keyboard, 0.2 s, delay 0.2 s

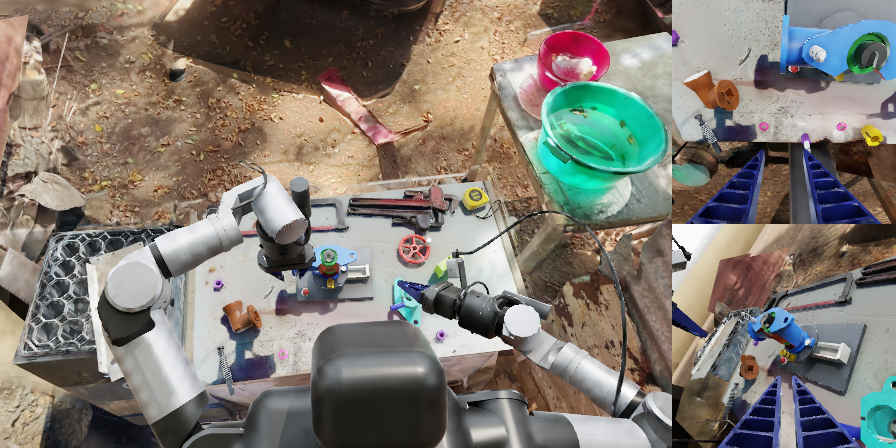R 144 1002 333, -78 33 53, 58 67 45, 12. L -119 961 338, 0 100 -7, 99 1 14, 37. Camera 1204, -1 90 44, 100 2 0

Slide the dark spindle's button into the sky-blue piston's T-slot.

R> x1 L> a21 s21 k1 q1 x1
